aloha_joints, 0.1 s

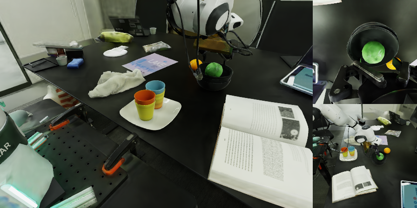R joints -11 58 10 -83 -5 163 -11, 807 -19 132, 41 8 -91, -16 99 2, 88. Camera 48 -314 452, 61 53 -59, 64 -76 -1
[-0.186, 1.009, 0.173, -1.452, -0.093, 2.842, -0.200, 1.00]

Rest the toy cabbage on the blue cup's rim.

[-0.167, 1.027, 0.153, -1.433, -0.103, 2.834, -0.188, 1.00]
